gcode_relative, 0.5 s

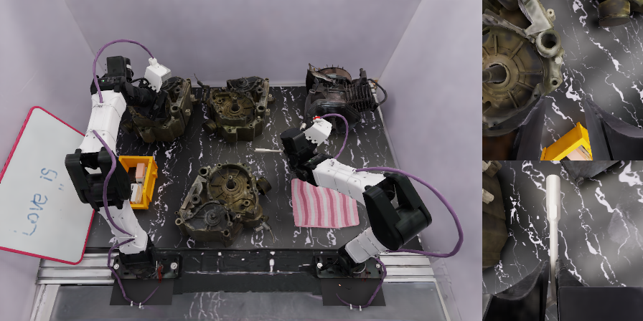R 380 -167 111, 85 -22 -48, -41 -85 -33, 8. L 453 288 200, 52 -42 -74, -63 -77 0, 40. Camera -183 18 949, 51 0 -86, 0 -100 0

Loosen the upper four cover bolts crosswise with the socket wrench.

T1 G91 G1 X11.3 Y-0.4 Z-1.4 A0.5 B-0.2 C-0.3 S0.0
T2 G91 G1 X0.0 Y0.0 Z0.0 A0.0 B0.0 C0.0 S40.5
